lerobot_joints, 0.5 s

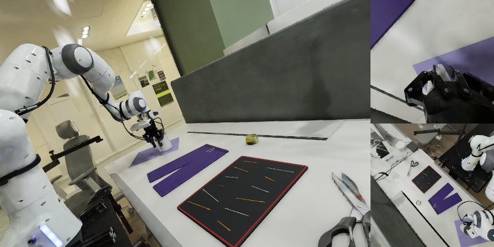R joints 24 45 15 -96 -15 139 11, 536 407 63, 0 -1 -100, -57 82 0, 45. Camera 167 -677 353, 48 86 -20, 77 -52 -37
{"j1.pos": 24.0, "j2.pos": 44.9, "j3.pos": 15.2, "j4.pos": -96.4, "j5.pos": -15.3, "j6.pos": 139.4, "j7.pos": 11.4, "grip.pos": 50}

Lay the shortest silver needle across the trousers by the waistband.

{"j1.pos": 23.8, "j2.pos": 44.2, "j3.pos": 15.3, "j4.pos": -96.6, "j5.pos": -15.2, "j6.pos": 138.9, "j7.pos": 11.6, "grip.pos": 50}
